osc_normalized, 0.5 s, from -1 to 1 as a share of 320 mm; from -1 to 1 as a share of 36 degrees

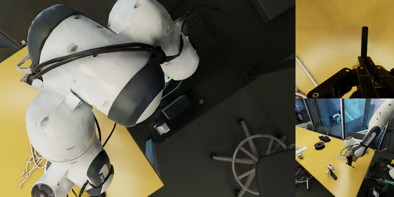R 456 196 106, -9 1 -100, 0 100 1, 9. Camera 129 131 997, -1 -2 -100, -85 53 0

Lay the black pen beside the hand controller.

[0.067, 0.107, -0.123, 0.003, -0.005, 0.022, 0.99]
